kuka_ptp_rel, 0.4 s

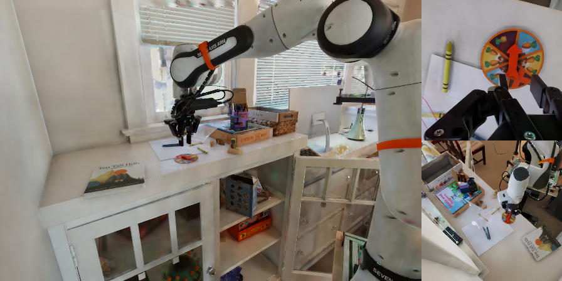R joints -7 13 5 -97 -2 116 8, 653 -32 460, 8 -1 -100, 19 98 1, 33. Camera 129 540 697, 55 -78 -29, -82 -57 -2

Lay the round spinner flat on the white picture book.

PTP_REL {A1 -0.05, A2 3.43, A3 -0.03, A4 0.50, A5 0.20, A6 0.12, A7 -0.16}
GRIP(33.2)
